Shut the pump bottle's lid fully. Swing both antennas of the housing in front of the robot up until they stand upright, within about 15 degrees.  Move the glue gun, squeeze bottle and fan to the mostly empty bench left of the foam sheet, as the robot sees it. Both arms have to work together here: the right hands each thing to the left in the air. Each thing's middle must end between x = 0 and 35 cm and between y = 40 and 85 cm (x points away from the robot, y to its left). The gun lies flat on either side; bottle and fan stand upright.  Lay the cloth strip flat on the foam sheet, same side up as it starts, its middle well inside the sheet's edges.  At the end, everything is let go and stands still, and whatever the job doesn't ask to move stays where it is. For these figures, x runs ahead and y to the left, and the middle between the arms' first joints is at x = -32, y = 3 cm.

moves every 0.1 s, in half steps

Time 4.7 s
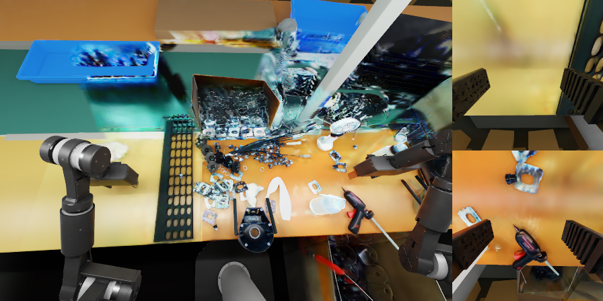C567 R637659293501600499600499505080e648638227 L423660284500600498600500502080e424639217

R500478500 L502494505502502501500
R502456496 L501488512503504499500
R500434504500492500500 L502478519504506500500
R496418507499484502500 L503470526506508501500
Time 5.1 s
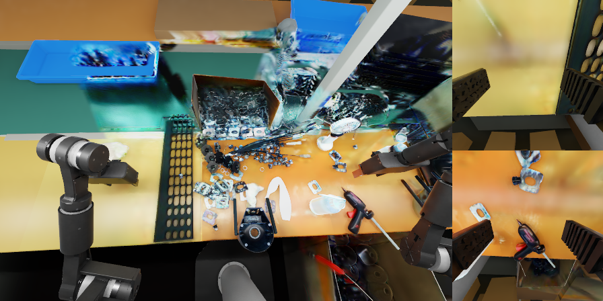C567 R636650293500600497600500509080e649634232 L424657286501600500600499499080e424638219

R491422518497468501500 L506462534507512499500
R485434526495454502500e534442559 L506454538510514498500e506478534
R480448528492442503500e535440555 L506448543512514499500e509476536
R478460531491432505500 L509446545512514499500
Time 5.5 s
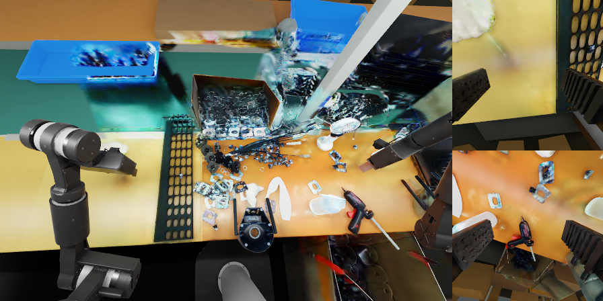C567 R631638298499600492588505547080e653623244 L425647294502600507599499488080e424633226

R472466517492428503500 L509446545512514499500
R466468501494424504500 L507446546512516499500
R458474477498422504500 L506450543512514499500
R451476458503422504500 L506452538510512498500
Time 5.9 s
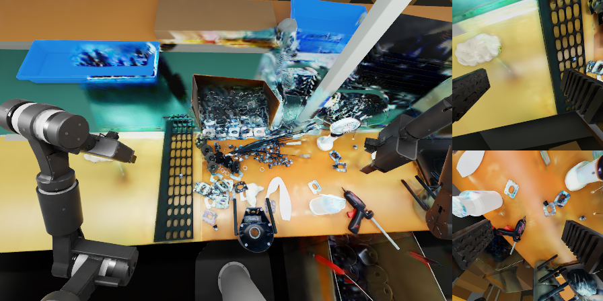C567 R623632298500599489552509585080e655616250 L427638301505599514597499478080e423628232

R452482448503430504500 L505460531507510499500
R457486441504440502500e519494498 L502468528506508501500e507480521
R454488431507438504500e521498494 L502478519504506500500e511486514
R456490425507436504500 L505484513503504499500
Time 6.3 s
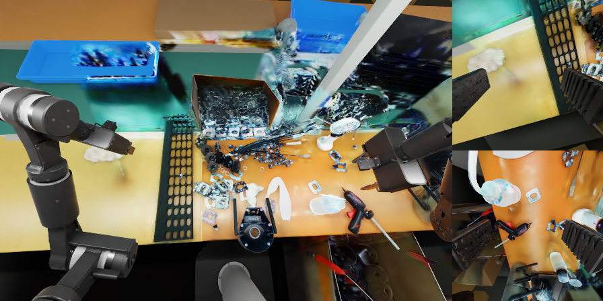C567 R610629283501600494497506600080e658614249 L428631307506598519596499471080e424624237

R456494423507440504500 L503492508
R456494423509444504500 L500498504
R466496439507460504500e592416525
R491496460504474497500
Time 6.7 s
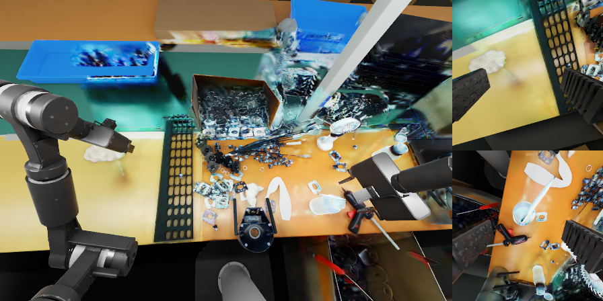C567 R599628269497600499462500592080e665608251 L428630308506598519596500470080e424623237

R509496482503486495500
R515498496503496495500e531460509 Le509502500
R510498498e514484503 Le509502500
R510500498
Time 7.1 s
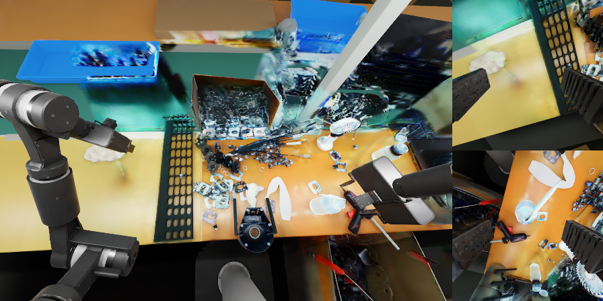C567 R600627268499600501458499591080e672599254 L428630308506598519595500470080e424623237

R505500498
R506500496
R504500497
hold
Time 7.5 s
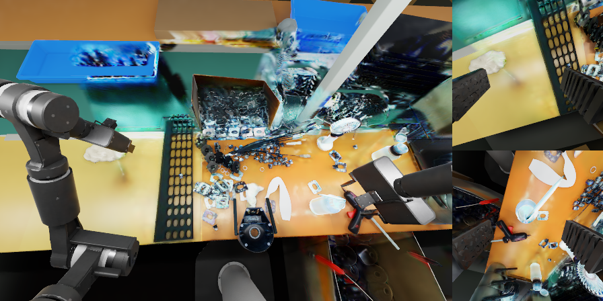C567 R600627268500600500458499591080e673599254 L428630308506598519595500470080e424623237

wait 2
R500510500500510500500
R501518498500522500500
R502530496499534502500
R504542497500544500500
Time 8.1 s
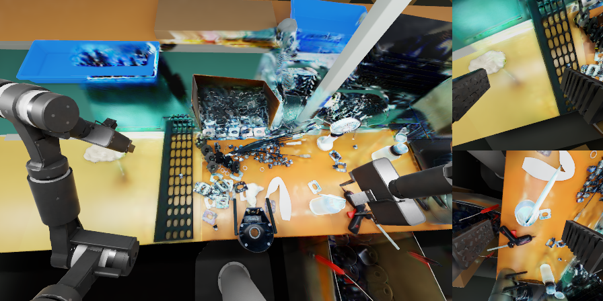C567 R600631268499600501474499597080e674600252 L428630308507598519595500470080e425623237

R505546494498542499500
R504546493498536499500
R502552496500522500500e516514481
R500556496500510500500e520508481
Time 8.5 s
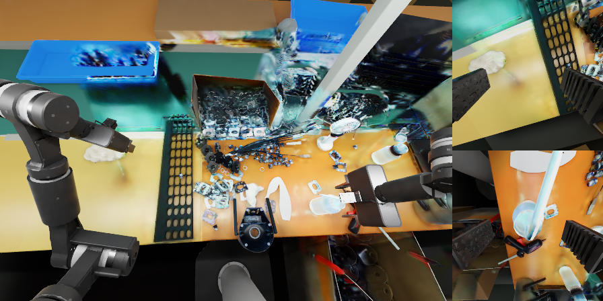C567 R600641267498600501500499600080e676604248 L428630308507598519595500470080e425623237

R504546495
R502534496
R501528498
R501528498e513492495
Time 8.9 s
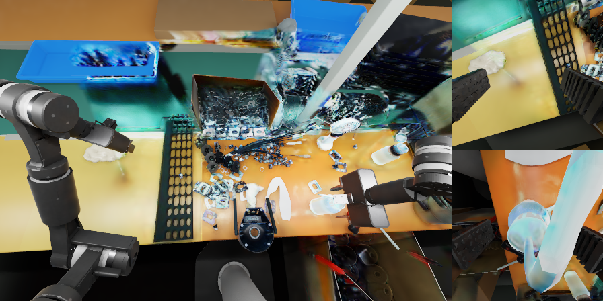C567 R601649267499600501502499600080e678606245 L428630308507598519595500470080e425623237

R501516498498500499460e513488502
R503504499498498499460
R500498500500500500460
R502500501500500500460
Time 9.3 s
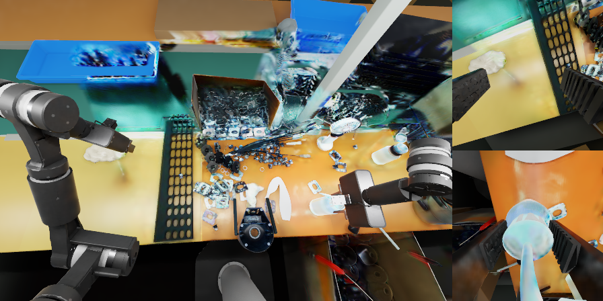C567 R601651267499600500502500600046e680605245 L428630308507598519595500470080e425623237

R500500500502500501460
R500500500500500500460
R500500500500500500460
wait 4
R500478500 L519504503505508494500
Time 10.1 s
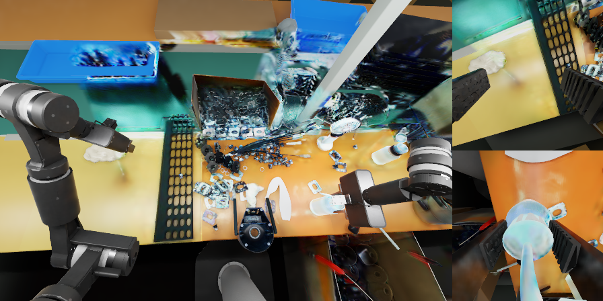C567 R601651266500600500502500600046e679604246 L429630308507598520595499469080e425624237

R500456500 L539508506509516487500
R490436511 L568512507513526478500
R481426515499500502490 L592518507517536470500
R456442536495504502490e449460549 L612520504522542464500
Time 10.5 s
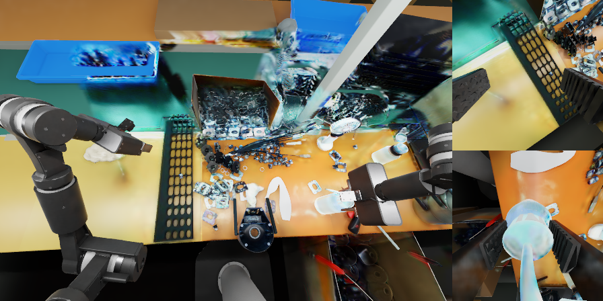C567 R599638268499600498503502600046e674600252 L445631311531591528584488447080e430628233

R433464554494506499490e427466553 L621522499524544460500
R407484568492508498490 L623524494525546459500
R386498578488510501490 L624520492527546460500
R363492575493512501490 L618520487526542461500
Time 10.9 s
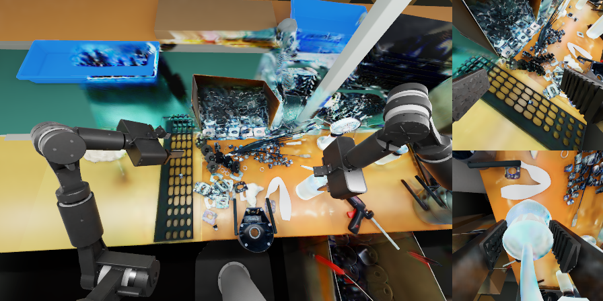C567 R579636284500600492511508599046e654595261 L472634310566570528554482418080e436635223

R345482571500516500490 L616518481526540461500e503530457
R365480552502512501490 L614516480526540461500e496526462
R388478534502508501490e384476510 L611520474527542462500
R393478532504510500490e387474503 L601514476526536466500
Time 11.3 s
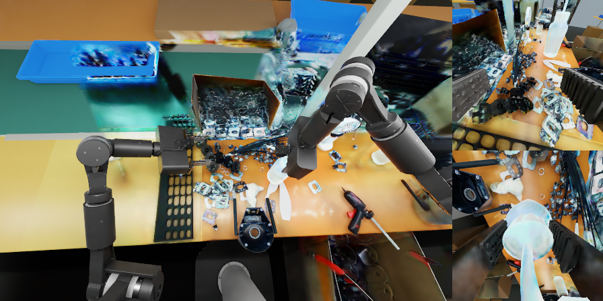C567 R553632295500600494521506598046e627588266 L497637306590542515520492402080e438640217

R386474533506510501490 L592512476519530469500
R389472530506510501490 L567508482513522478500e487502500
R393472528507510499490 L544506488510514485500e472502502
R420478519507506499490 L517510493504508495500
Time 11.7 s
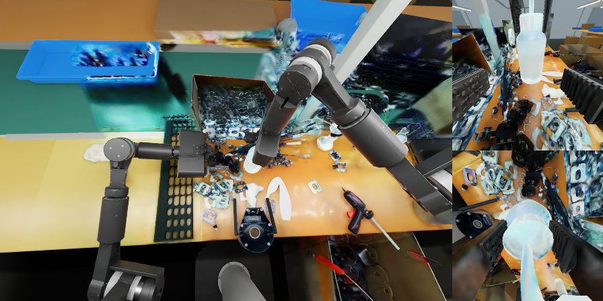C567 R532628303500600499529501596046e606579265 L510638303597526505505501400080e439640217

R444482510 L503506499
R472490502
R490496497 Le483502498
Le483502498
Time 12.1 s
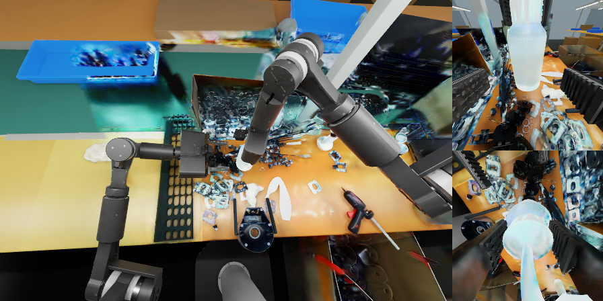C567 R527626303500600500529500596046e600575264 L511638303597525504504500400080e437640217

L496504498
hold
hold
hold
L515504501
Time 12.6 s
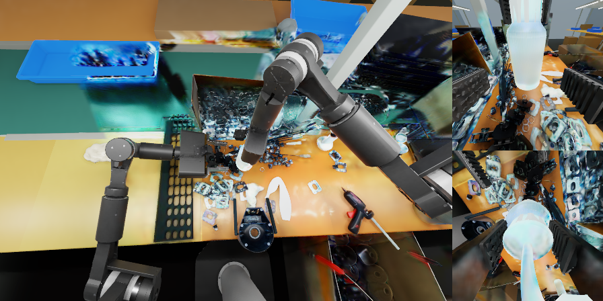C567 R527626303500600500529500596046e600575264 L511638303597526504504501400080e437640217

L531510500
L547514501
L557514501e504500502
L555512500e494500504
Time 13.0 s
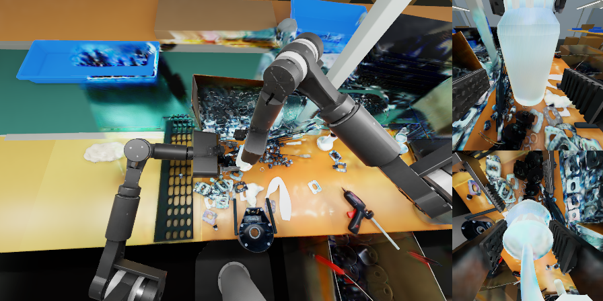C567 R527626303500600500529500596046e600575264 L521640304597525505504501400080e440640217

L548516497
L534512499
L528506498
L516502499500500500460e483500503
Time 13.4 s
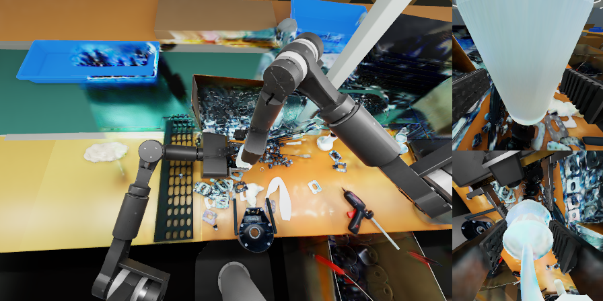C567 R527626303500600500529500596046e600575264 L528642304597525504504500400072e441640218

L504500500500500500460e478500505
L496504498502500501460
L498502499500500500460
L498502499500500500460
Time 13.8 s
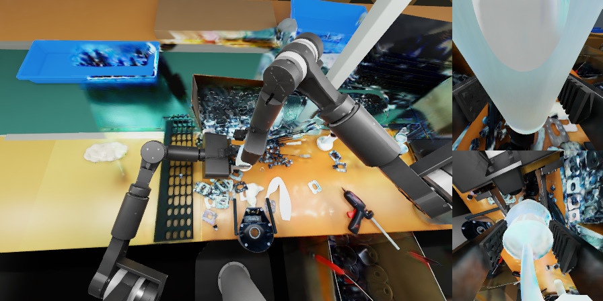C567 R526626303500600500529500596046e600575264 L529642303597525504504500400060e439640218

L499500502500500500460
hold
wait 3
R500500500500502500535
R500500500500502500535
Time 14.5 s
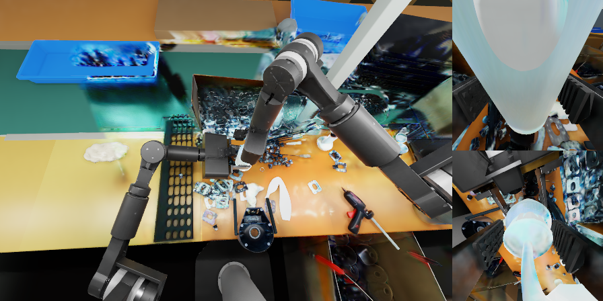C567 R527626303500600500530500595063e600575264 L528643303597525504504500400060e439640218

R500500500500500500526
R500500500500500500506
hold
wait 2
R500480500
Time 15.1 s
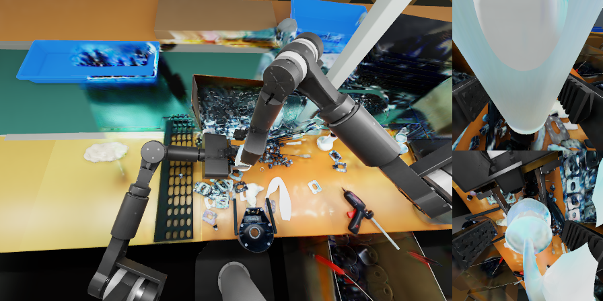C567 R527625303500600500530500595080e600574264 L528643303597526504504500400060e439640218

R502460501
R504436502
R506418501 Le473498505
R542458501500508496500 L479498498e456500503
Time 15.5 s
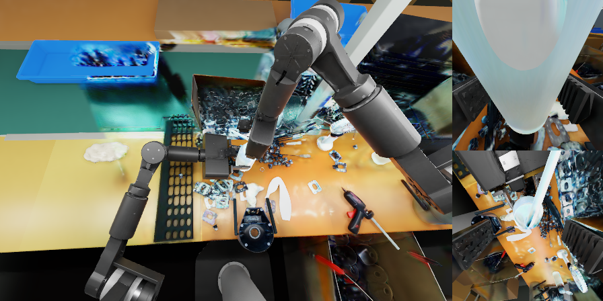C567 R528614303500600500530500595080e599569265 L529643303597525504504500400060e437640218

R577504498500514491500 L451502496
R604540497499516488500 L420496499500496500490
R617560497497516488500 L394492497
R625568495495518487500 L375486497500490500490
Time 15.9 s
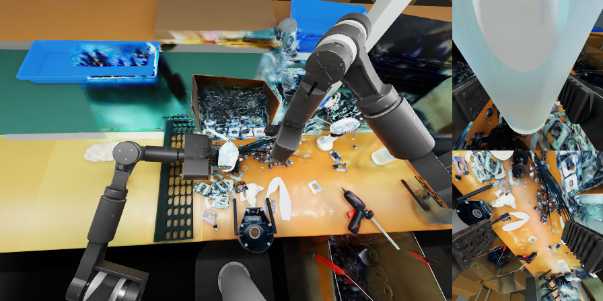C567 R550620302509600498542498591080e616578268 L509641302597525506506501400060e425640215

R628568489495520487500 L366484497500486500490
R639574479496520489494 L360480494500482500490
R650580471495522491494 L360478494500478500490
R645574468495522493500e613580464 L359478493500476500490e449510446
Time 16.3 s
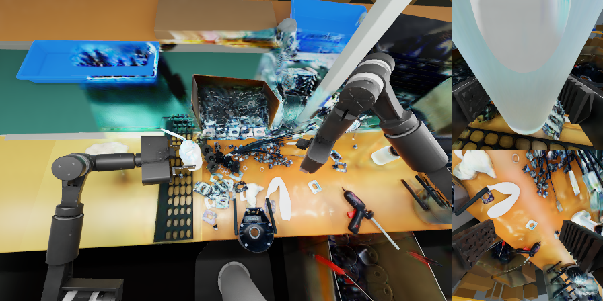C567 R579635297516599493555497583074e639591265 L480636301595525519520501402060e411642205

R630566466495520493500e601572458 L359478493498476499490e456506449
R609558464495516496500 L362476495499478497490
R599552466495514496500 L360480494501478498490
R600552464495516497500 L359488493500476500490
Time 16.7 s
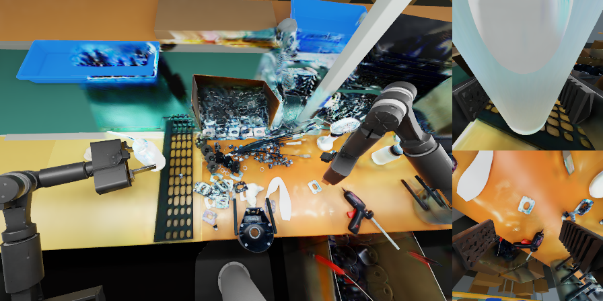C567 R599645291518598489564497577074e656602258 L454632300591524533534500406060e402643196

R605552462496516498500 L356494494500476500490
R610552458496516498495 L360498496500476500490e474496467
R611554456495518497495 L362502495500476500490e480496472
R605550458495518496500e581524435 L366506497501476498490
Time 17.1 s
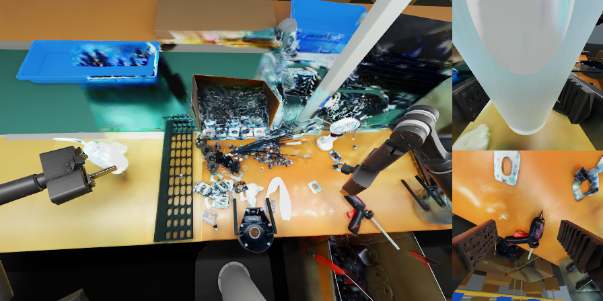C567 R623657282516597483573499568070e677608245 L420632298583524550552500415060e395642188

R594544459496514498500e574520436 L366512497500476500490
R565534467496510498500 L364518496499474502490
R548522479496508498500 L364520496499474502490
R522512491 L364526496498476499490e478488494
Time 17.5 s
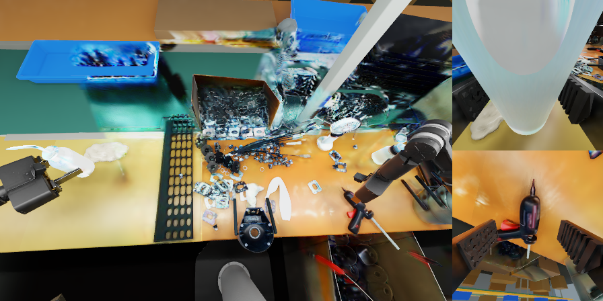C567 R635663276516597480578500563070e687610237 L392638296572525564567500425060e389640183

R508504497 L361528497500476500490e480486504
L363528498500474500490
L362526499500474500490
L377530497500478500490
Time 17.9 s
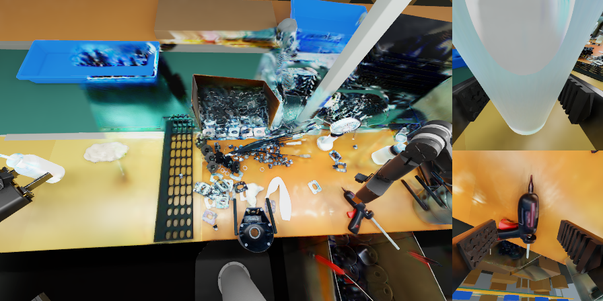C567 R636663276516597480578500562070e688610236 L363646294559526576579500439060e384637182

L389532499500480500490
L426540501500486500490
Re507490504 L458546504500492500490
Re507488504 L480544504e500496518
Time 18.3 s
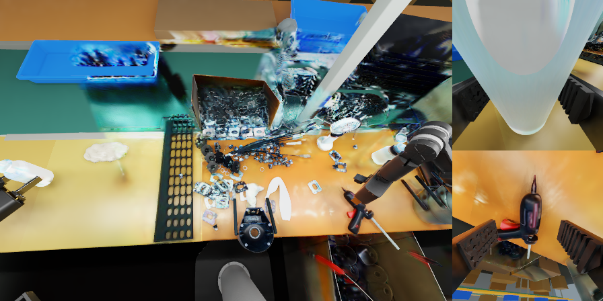C567 R635663276515597480578501563070e688609236 L349657293552527581584500446060e380634184

L491538505e503498517
L494514508
L496500507
L496494507
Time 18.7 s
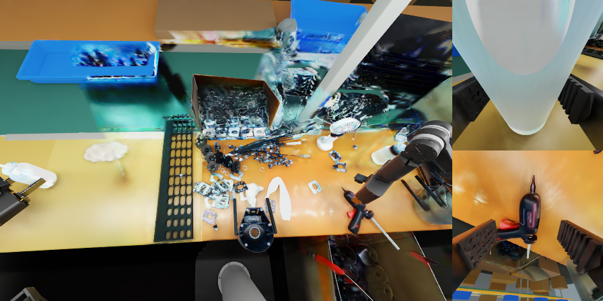C567 R635663276516597480578500563070e688609236 L348661293552527581584500446060e381634186

L496494507
L497494505
L497494505
L498498504
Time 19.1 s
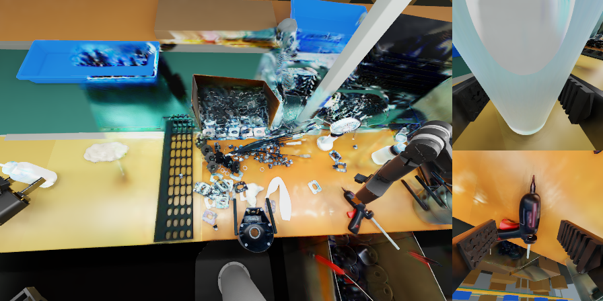C567 R635663276516597480578500563070e688609236 L349660293552527581584500446060e381634186

hold
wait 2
R504518497 L499512502
R507536495501502498500 L499524502
R510548489 L500522500
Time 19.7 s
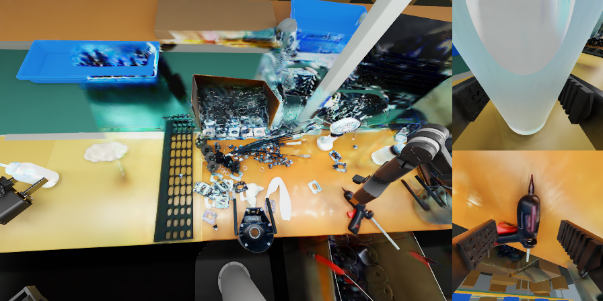C567 R636666276516597481578500562070e689609235 L348663294552526581584500446060e380634186

R509552487 L502518501
R508544488 L502514501
R507534490 L500510500
R506528492 L500510500
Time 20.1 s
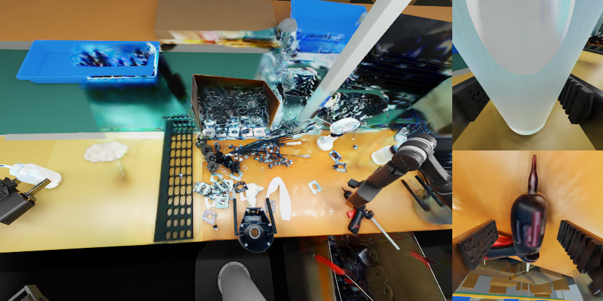C567 R637675274516597481578499562070e690612232 L348666294552527581584500446060e380634187

R506526492 L500510500
R503516495500502500460 L500506500501500498521
R501504498500502500460 L500502500501500498521
R501500498500500500460 L499500502500500500514
